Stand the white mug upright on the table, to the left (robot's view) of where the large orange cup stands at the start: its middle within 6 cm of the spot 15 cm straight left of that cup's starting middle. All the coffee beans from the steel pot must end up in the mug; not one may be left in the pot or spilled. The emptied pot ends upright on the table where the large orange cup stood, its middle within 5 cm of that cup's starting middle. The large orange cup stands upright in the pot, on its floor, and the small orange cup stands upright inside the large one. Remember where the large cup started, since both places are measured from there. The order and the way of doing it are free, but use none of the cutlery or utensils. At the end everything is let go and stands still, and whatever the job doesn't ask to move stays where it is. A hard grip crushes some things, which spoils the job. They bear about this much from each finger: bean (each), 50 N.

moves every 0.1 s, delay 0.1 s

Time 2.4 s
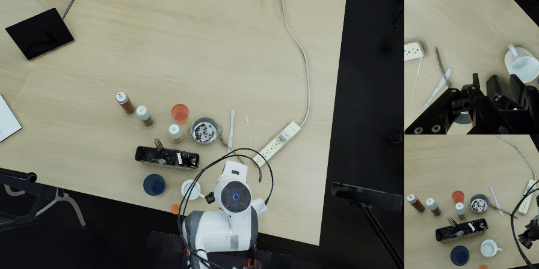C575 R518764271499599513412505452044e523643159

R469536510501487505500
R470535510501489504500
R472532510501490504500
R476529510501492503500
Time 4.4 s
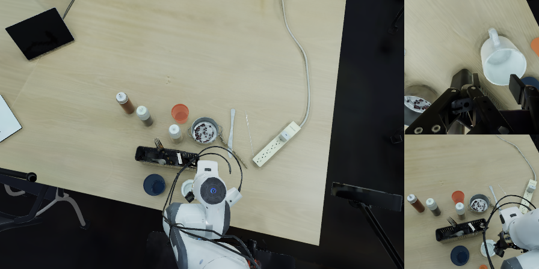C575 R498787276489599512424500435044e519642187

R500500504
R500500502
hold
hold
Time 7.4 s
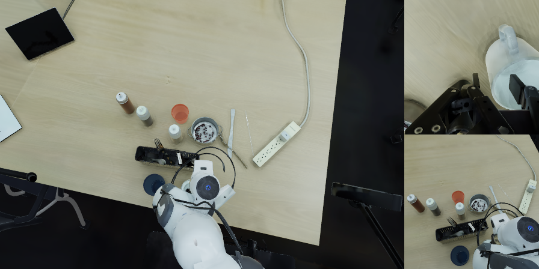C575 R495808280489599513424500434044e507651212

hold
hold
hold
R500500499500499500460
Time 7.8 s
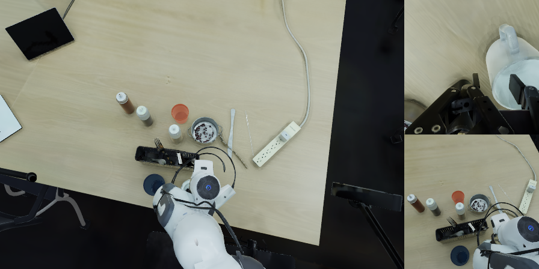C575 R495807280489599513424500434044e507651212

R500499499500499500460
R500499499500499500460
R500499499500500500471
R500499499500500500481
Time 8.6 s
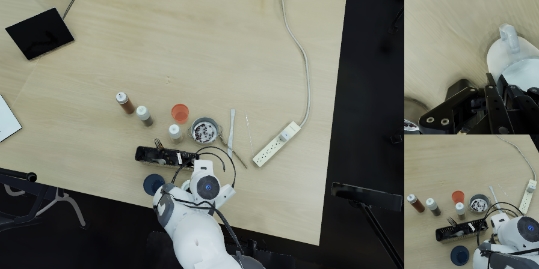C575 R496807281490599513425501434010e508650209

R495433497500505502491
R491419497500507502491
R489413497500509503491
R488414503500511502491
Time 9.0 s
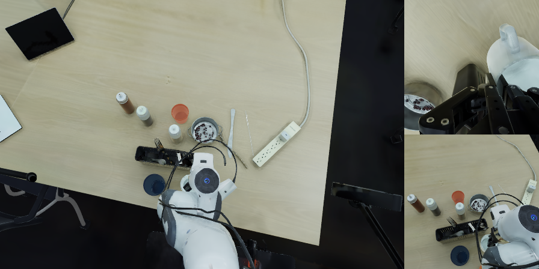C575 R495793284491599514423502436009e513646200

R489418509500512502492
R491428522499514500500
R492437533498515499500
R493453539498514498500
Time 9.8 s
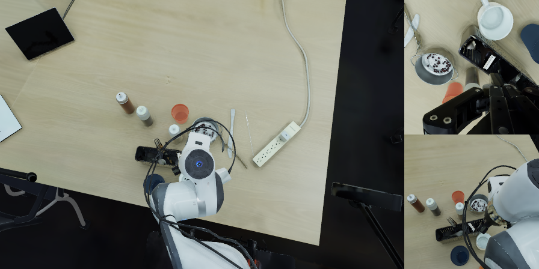C575 R488761294489598517414499448000e520642182

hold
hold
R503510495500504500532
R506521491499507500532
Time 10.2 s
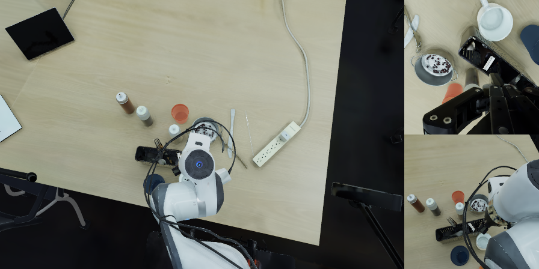C575 R489762294489598517414499448002e520642182

R509535485499513500528
R511544481498517499518
R509542482498517499508
R509540483498517498500
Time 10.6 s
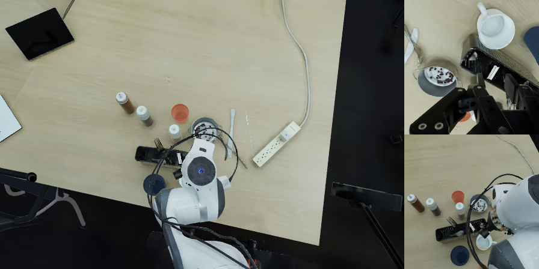C575 R491770290490598518409498458032e519642184

R508536485498515498500
R508532486499514498500
R508528488499512498500
R506520491499509498500
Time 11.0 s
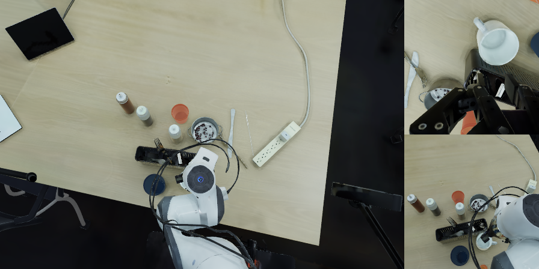C575 R493779286493598517404498472032e517643188

R505517493500507498500
R504515494500505498500
R504514493500504499500
R504514493500504499500
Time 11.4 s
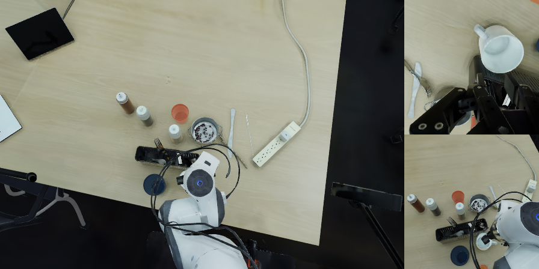C575 R494784284495598517402499478032e517643191

R504514493500504499500
R504513494500504499500
R503513493500503498500
R503511495500503498500
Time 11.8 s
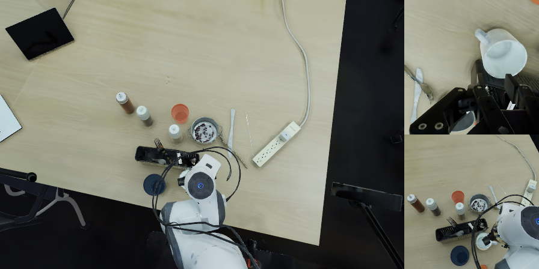C575 R495786283495598517402499481032e516643192

R502508495
R501506496
R501504497
R501504497
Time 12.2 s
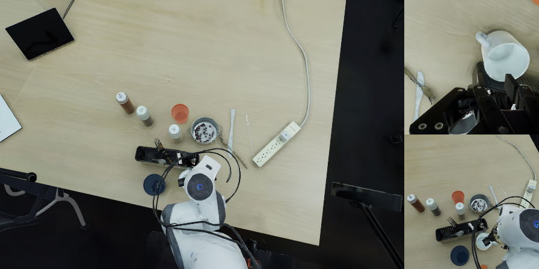C575 R495788283496598517402499483032e516644193

R501504497
R501504497
R500503498
hold
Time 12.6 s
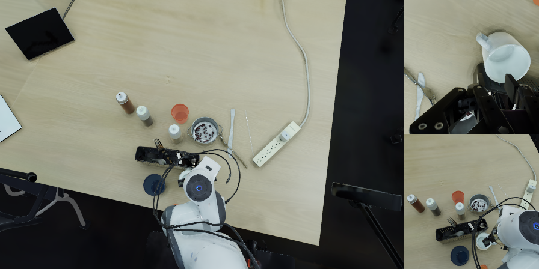C575 R496789282497598517401500483032e516644194

hold
hold
hold
R500509503
R500520505
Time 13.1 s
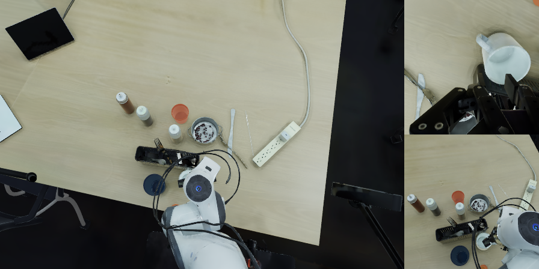C575 R496789282497598517401500483032e515644195

R500530507
R500534509
R499529509
R499525510
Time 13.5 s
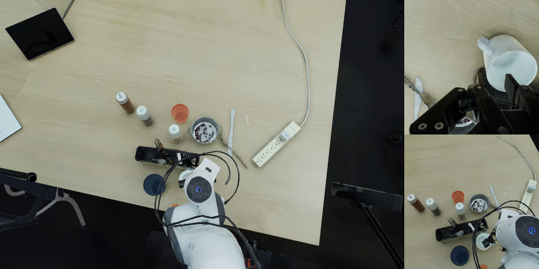C575 R496796282498598518401501483032e514646201

R498520511
R499517510
R499513509
R500512508
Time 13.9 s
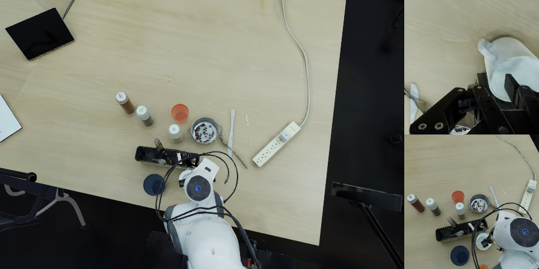C575 R495802283498598518401501484032e511649208

R500510508
R500510507
R500510507
R500511506
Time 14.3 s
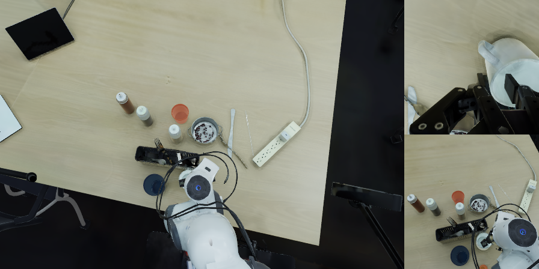C575 R495805284498598518401500484032e511650211

R500508506
R500505506
R501502506
R501501506
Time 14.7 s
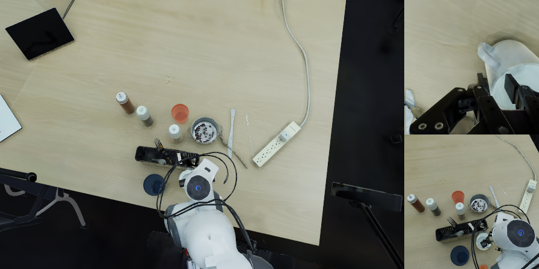C575 R495807284497598517401500484032e510652214

R501500506
R500500505
R500501503
hold
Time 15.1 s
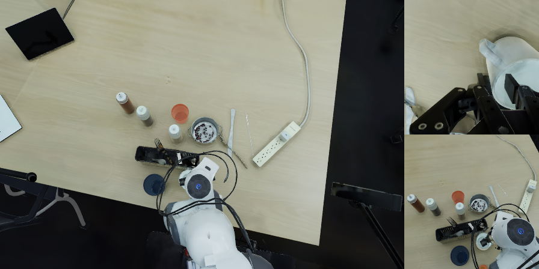C575 R495807285497598518401500484032e510652214

hold
hold
hold
hold
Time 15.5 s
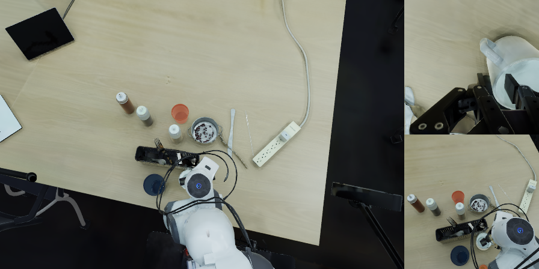C575 R495807286497598518401500483032e510652215

hold
R500499499499500500468
R500499499499500500468
R500499499499500500472
R501498500499500500483
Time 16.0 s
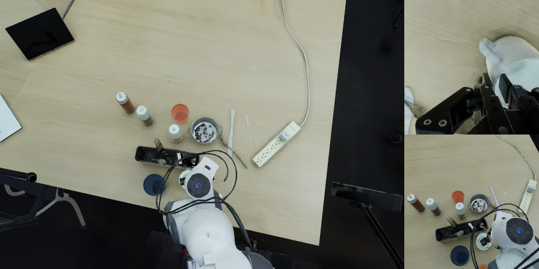C575 R495808285497598517401500483013e510652215

R501498500500500500491
R501498500500500500492
R501485499500500500492
R500472499
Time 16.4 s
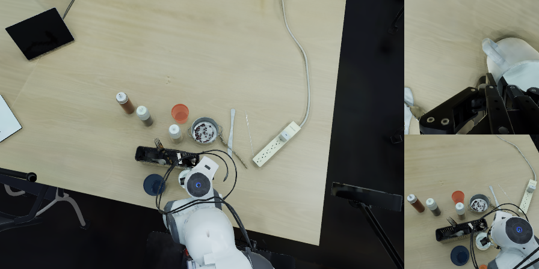C575 R495808285497599517401500483009e510652214

R498450495500502500492
R495431492502503501492
R491417488502505501492
R488412482503507500492
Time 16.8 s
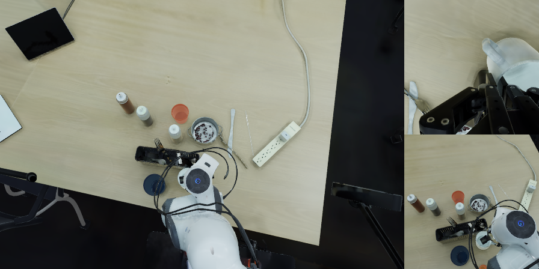C575 R495798286497599515401500484009e512648205

R486411482503508500492
R485414485503510500492
R483420500503511500492
R483425516503512499492
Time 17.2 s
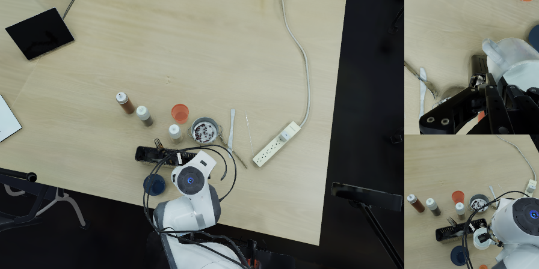C575 R490774283498599515400499492009e518642184

R485441531503511499492
R487456541502511499492
R490469546501510498492
R494483537500508498492
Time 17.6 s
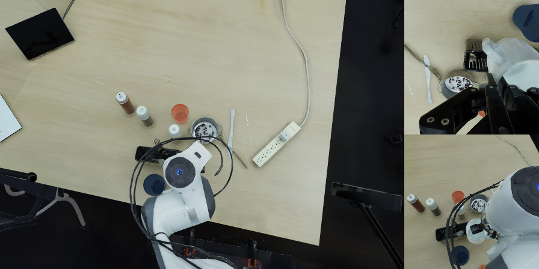C575 R486756289498599517400498501009e519642176

R494491542500507498492
R494495547501508498492
R493494554501509498492
R495495545501507497492
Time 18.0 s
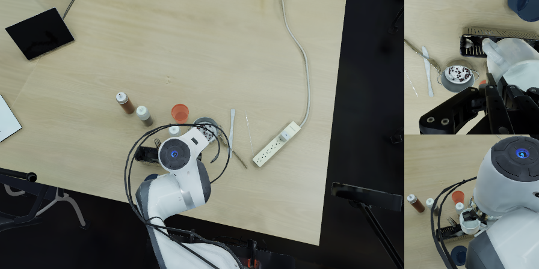C575 R483752299499599517400497507009e517642183

R495497547501507497492
R495500550501507497492
R494500555501508497492
R496501546501506497492
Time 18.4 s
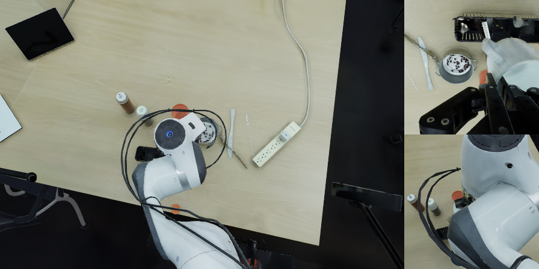C575 R481751310500599516401498512009e514644193

R495504548501506497492
R494506550501507497492
R493507555501508497492
R495505545501506497492
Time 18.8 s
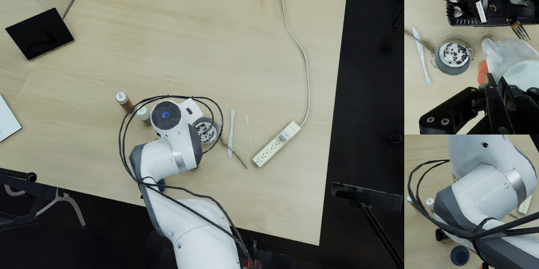C575 R479752321501599516401498517009e511647203

R494508547501506497492
R494511549501507497492
R492512554502507497492
R494510545502506497492
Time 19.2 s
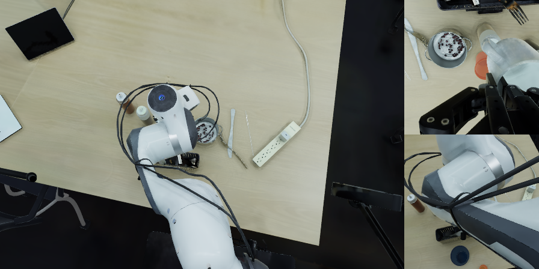C575 R477755332501599515402498521009e509651213

R493514546502506497492
R492516547502507497492
R491518551502507497492
R493514543502506497492
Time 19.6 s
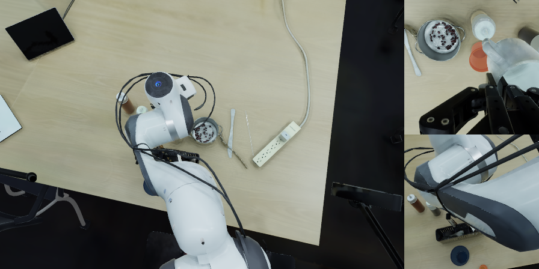C575 R474759342502599515403498525009e506658222

R491518543502506497492
R489522544502507497492
R487525547502507496492
R489520539502506496492
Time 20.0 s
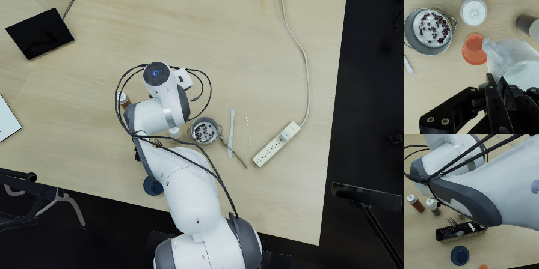C575 R472764351502599514404498529009e503666231

R487524538502506496492
R485527537503506496492
R483531539503507496492
R486524533503505496492
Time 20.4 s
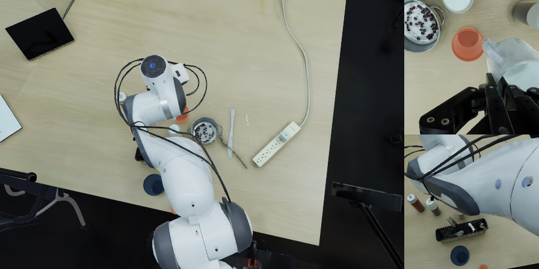C575 R468772359502599514406497533009e501676239

R486529531503505496492
R485532530503506496492
R483537530503507495492
R486529525503505495492
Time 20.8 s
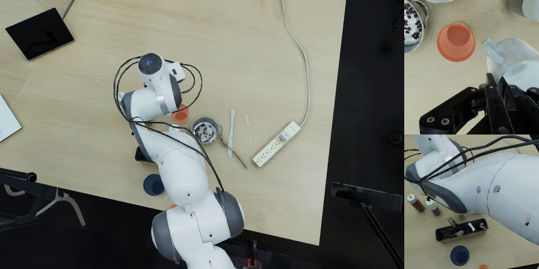C575 R464781365502599513407497537009e498687245

R487533522504505495492
R488535520504505495492
R489535518504505495492
R490531516504504495492
